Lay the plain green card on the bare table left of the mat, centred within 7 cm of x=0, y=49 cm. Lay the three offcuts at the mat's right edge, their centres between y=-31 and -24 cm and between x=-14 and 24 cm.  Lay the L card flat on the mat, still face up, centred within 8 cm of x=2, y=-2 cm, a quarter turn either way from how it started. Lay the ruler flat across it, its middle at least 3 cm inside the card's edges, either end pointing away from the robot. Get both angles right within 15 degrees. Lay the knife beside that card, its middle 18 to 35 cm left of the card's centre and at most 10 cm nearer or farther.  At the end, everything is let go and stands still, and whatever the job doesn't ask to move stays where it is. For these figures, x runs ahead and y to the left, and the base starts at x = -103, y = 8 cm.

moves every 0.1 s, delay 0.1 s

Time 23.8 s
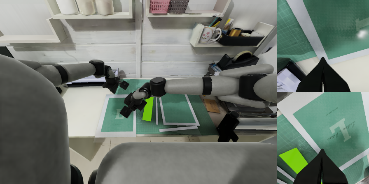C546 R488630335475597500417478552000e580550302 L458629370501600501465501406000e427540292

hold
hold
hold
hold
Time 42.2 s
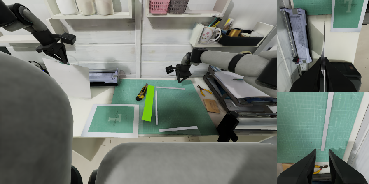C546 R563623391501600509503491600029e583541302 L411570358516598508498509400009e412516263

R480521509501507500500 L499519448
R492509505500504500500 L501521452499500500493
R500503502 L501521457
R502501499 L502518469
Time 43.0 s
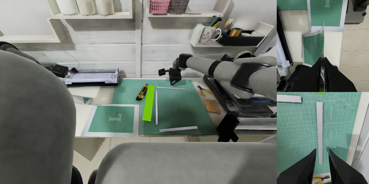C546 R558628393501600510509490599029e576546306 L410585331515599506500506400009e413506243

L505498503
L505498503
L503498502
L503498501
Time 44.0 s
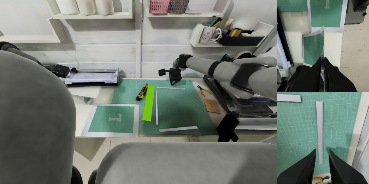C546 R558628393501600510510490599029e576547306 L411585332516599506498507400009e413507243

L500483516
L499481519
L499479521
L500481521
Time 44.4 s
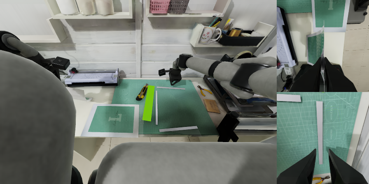C546 R558628393501600510510490599029e576547306 L411578339515599506497507400009e412508247

L501484520
L501487520
L500488520
L500489521
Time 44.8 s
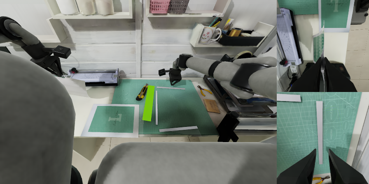C546 R558628393501600510510490599029e576547306 L412572347516598507498507400009e411511253

L500490521
L500491521
L500492521
L500493521
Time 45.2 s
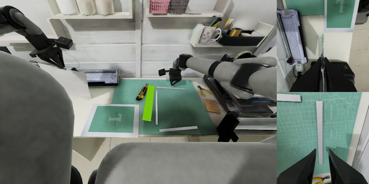C546 R558628393501600510510490599029e576547306 L412568356516598507497508400009e411515261

L500494522500500499493
L500495522501500499493
L500496522
L501497521500500500493
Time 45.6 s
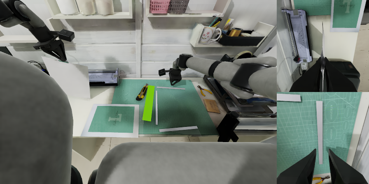C546 R558628393501600510510490599029e576547306 L411565365516598509499510400009e412519269

L502497519
L502497516501500500493
L501504498e503493498
L500511480498500500493e498486483
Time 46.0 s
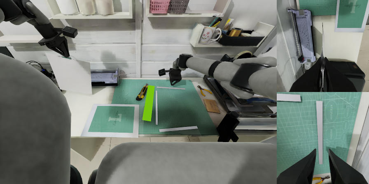C546 R558628393501600510510490599029e576547306 L413566371517598511498511401009e413520272

L496513461
L495511451
L493515445499499500493
L491519445498498501493
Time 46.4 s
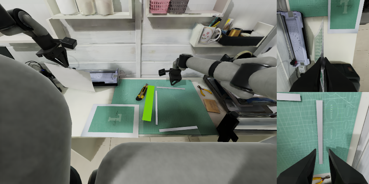C546 R558628393501600510510490599029e576547306 L412573353517598508497508400009e412513259

L495521451
L497522455499499500493
L497519466
L497516474
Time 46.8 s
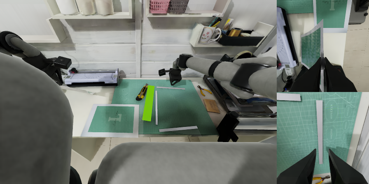C546 R558628393501600510510490599029e576547306 L411583335516599506499507400009e412508246

L498508487
L499503494
hold
hold
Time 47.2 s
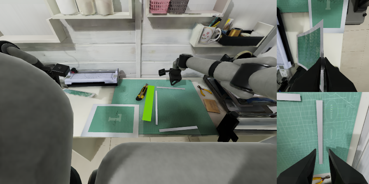C546 R558628393501600510510490599029e576547306 L411584332517598507499507400009e413507243

hold
R500507500 L496506495499500500493
R501515499 L494512492
R502523498 L486527482497500501493
R499525499 L480539473495500501493
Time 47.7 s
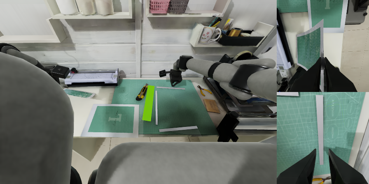C546 R560633392502600509511491599029e575549306 L410588330516598506497507400009e413507243

R497517501 L476547470494499500493
R496510502 L475549473495499500493
R496503503501499500471 L476553478497499500493
R496500503501499500471 L478555482
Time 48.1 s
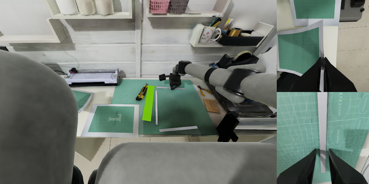C546 R560638392502600508511492599016e573552306 L399607320515599502498502400009e411511246

R497500502501499500485 L484557486
R497500502501499501489 L486558488
R498500502501499501489 L493553491
R498499502501499500489 L499547493
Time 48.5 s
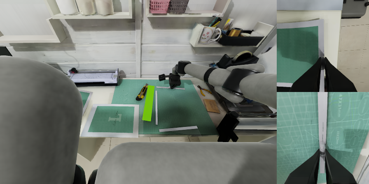C546 R560638392501600508510492599012e573552306 L393629316515599501499501400009e409520253

R499500502 L502532498
L501522497
L501512497499500500520
L500506498499500500520
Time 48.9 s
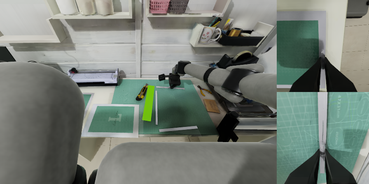C546 R560638393502600509510491599012e573552306 L394638315516599501498501400011e408526257

L499503499499500500516
L499502499
L499502499
L499502499
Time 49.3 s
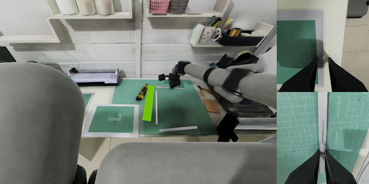C546 R560638393502600509509491599012e573552306 L394638315516599501499501400026e408526257

hold
L500501498
L500501498
hold
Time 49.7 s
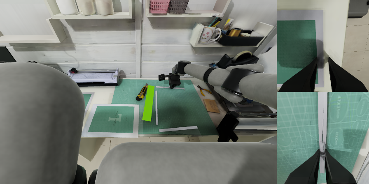C546 R559638393502600509509491599012e573552306 L394638315516599501499501400026e408526257

L500501498
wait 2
R500492500 L500492500
R500484499 L500484500
R506477493499492500490 L507468509501506501540
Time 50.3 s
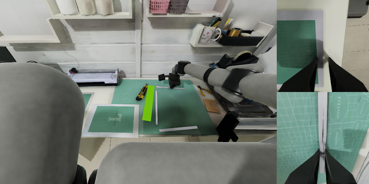C546 R558637392501600509509491599012e575550305 L394638314516599499498499400026e408525257

R518473489499485499490 L512455520502511502540
R532482480498477498490 L523456537504521503528
R538492473497471498490 L531461550505528504509
R540497469496469497490 L540467554505532503500
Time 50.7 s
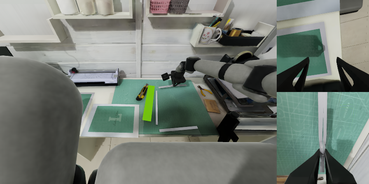C546 R565630387497599510475490596012e585545301 L400623324511599496473499404067e409522257

R540497470497469496490 L543469553505533502500
R537496473498468497490 L539469551504532503500
R535494475499468498490 L537469552504531504500
R535495477499469498490 L536470549504529504500
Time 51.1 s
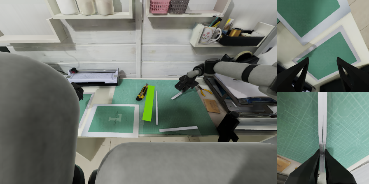C546 R577631374498600504432496573012e594542295 L417613344505600497432501427067e411527268

R538494478500470498490 L536472546504528503500
R536496476500469498490 L526478534503520502500
R534497475499469499490 L518484523502513501500
R532499475498470499490 L508490511501506500500
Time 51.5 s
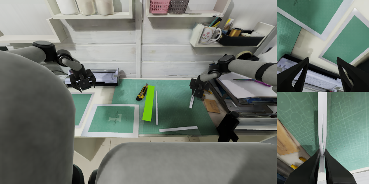C546 R591630364499600502406498534012e598541292 L428606357501600498413500451067e415532279

R530501477498470498490 L501492506
R519511483499480499490 L499493503
R509521489499491500490 L498492502
R503521494 L498492502
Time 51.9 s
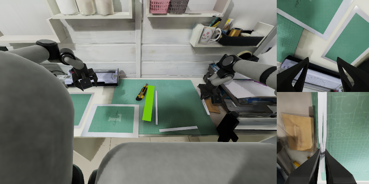C546 R600634357501600500400501506012e600544290 L429606358501600498413500451067e416533280

R500514500 L499493503
R496504505502500502514 L499494502
R498499506502501501511 L499497501
R500498503502501500509
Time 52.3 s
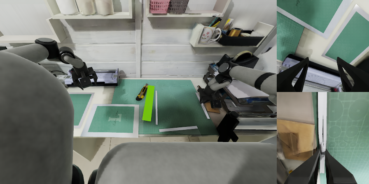C546 R600638356500600499400500505021e600548290 L428604359501600499412501452067e416532280

R501498503
R502498503
R503498502
R502491501
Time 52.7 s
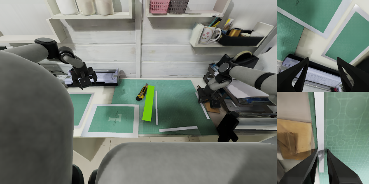C546 R599637357499600500400499506021e600547290 L428604359501600499412500452067e416532280

R502483501
R489474500500500498507
R476466499500500498507
R456476499
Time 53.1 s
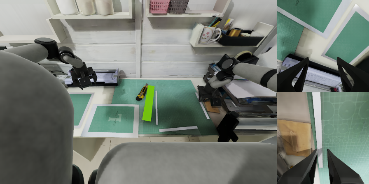C546 R594630355499600499400499506027e601543289 L428604359501600499412501452067e416532280

R445489500502501499500
R440498496
R440499495
R437497497501500499500
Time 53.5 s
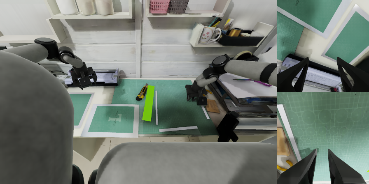C546 R571629353499600500400499509027e600538289 L428604359501600499413501452067e416532280

R434497497501501499500
R435499495
R435499494
R437498494500500499500
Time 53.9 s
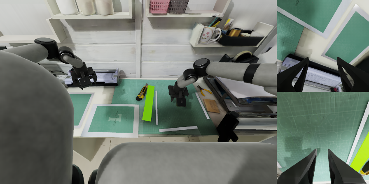C546 R546629352499600501401499511027e595539293 L428604359501600499412501452067e416532280

R440498494
R458498496
R472499496
R489500497
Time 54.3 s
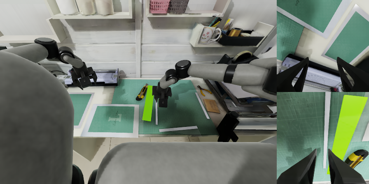C546 R527628351499600501401499511027e589542298 L428604359501600499413501452067e416532280

R498500498
R500500498
R500500498
R500500498
R500500498
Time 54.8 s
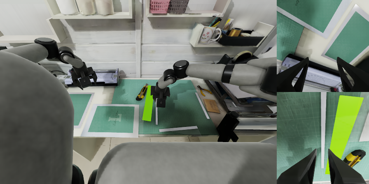C546 R527628351500600501401499511027e588542298 L428604359501600499412501452067e416532280

hold
hold
hold
hold
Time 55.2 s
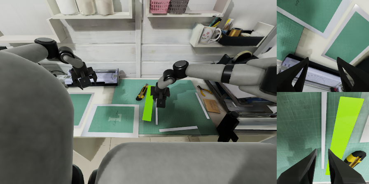C546 R527628351500600501401500511027e588543299 L428604359501600499412501452067e416532280

R499507499
R499515498
R498523497
R499526498500501501500
R498519499
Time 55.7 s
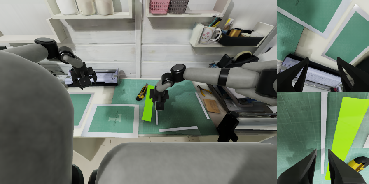C546 R527635349503600500401503510027e587545299 L428604359501600499412501452067e416532280

R496511500500501503500
R497504503500501503473
R498501503501501502473
R498500502501500502487
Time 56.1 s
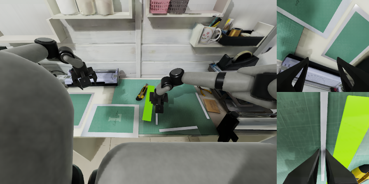C546 R527638349503600500401503511009e586548299 L428604359501600499412501452067e416532280

R498500503501500502492
R498500502501500502492
R498500502501500503492
R498500502
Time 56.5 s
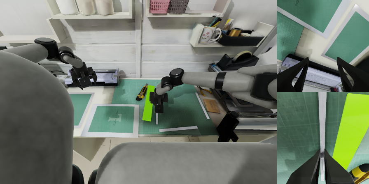C546 R526638349501600501401501511009e586548299 L428604359501600499412501452067e416532280

R500500501
hold
hold
hold
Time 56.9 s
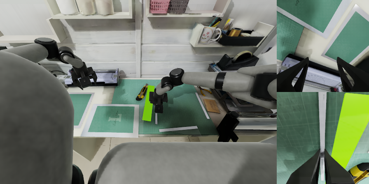C546 R526638349500600501401500511009e586548299 L428604359501600499412501452067e416532280

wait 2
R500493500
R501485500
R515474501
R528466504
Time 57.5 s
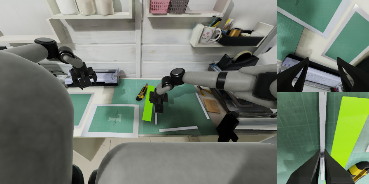C546 R526635348498600500401498511009e588545298 L428604359501600499413501452067e416532280

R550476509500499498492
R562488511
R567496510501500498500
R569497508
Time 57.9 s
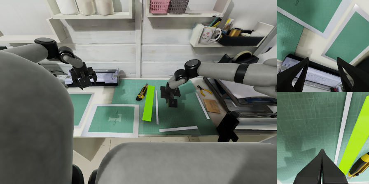C546 R548629351500600500400500508000e594539294 L428604359501600499412501452067e416532280

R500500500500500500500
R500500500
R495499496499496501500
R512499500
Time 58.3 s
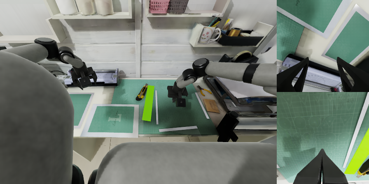C546 R552629351499600500400499506000e597538292 L428604359501600499413501451067e416532280

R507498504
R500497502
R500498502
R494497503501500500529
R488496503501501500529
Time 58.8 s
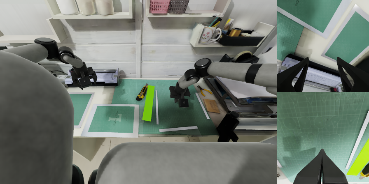C546 R554629351500600500400500508007e596538292 L428604359501600499413501452067e416532280

R472496504500501499522
R456497503500500499500
R449498504501500498500
R452499503
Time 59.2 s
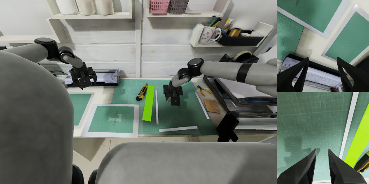C546 R540628354498600502401498511028e592540295 L428604359501600499413501452067e416532280

R464499500
R477499499499500498500
R495501500499501497500
R503501500499501497500
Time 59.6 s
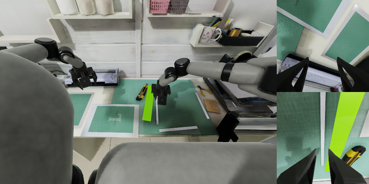C546 R528627355498600502401497510028e587542299 L428604359501600499413501452067e416532280

R504501499500501497500
R503501498499500497500
R504501499499500497500
R503501498499500497500
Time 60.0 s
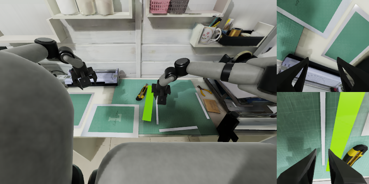C546 R529628355499600502401499511028e587542299 L428604359501600499413501452067e416532280

R501500499
hold
hold
hold
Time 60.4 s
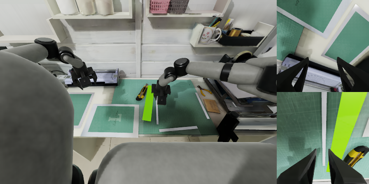C546 R529628355500600501401500511028e587543299 L428604359501600499413501452067e416532280

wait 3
R500506499
R499511499
R498520497
R496524497500499501500
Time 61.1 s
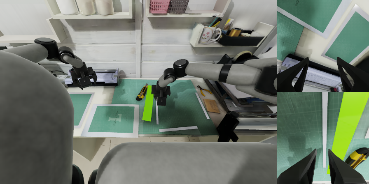C546 R529631354502600501401502511028e586544300 L428604359501600499413501452067e416532280

R495520497
R493513498
R494507500501499503500
R495506501
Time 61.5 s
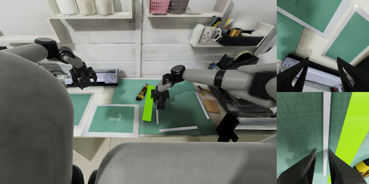C546 R529637353503600501401503510028e585548300 L428604359501600499413501452067e416532280

R496504501500500503472
R495502500500500503472
R496500501501500502486
R497500500501500502492
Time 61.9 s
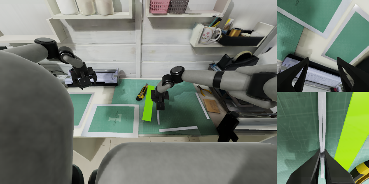C546 R529638354503600501401503510009e585549300 L428604359501600499413501452067e416532280

R497500500500500502492
R498500500500500502492
R497500500
hold
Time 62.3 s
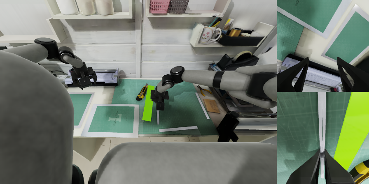C546 R528638354501600501401501510009e585549300 L428604359501600499413501452067e416532280

hold
hold
hold
R500491500
R500483500
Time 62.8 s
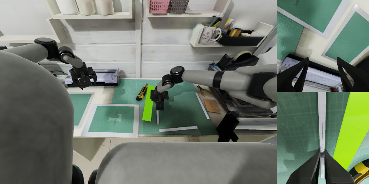C546 R528638354501600501401501510009e586547300 L428604359501600499413501452067e416532280

R520477501
R542474504
R565483506501500498492
R569491507
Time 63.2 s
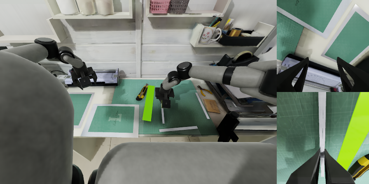C546 R541631353500600500400500509009e591543296 L428604359501600499413501452067e416532280

R570494507
R571495506501500499492
R571495505
R570497503499500500492
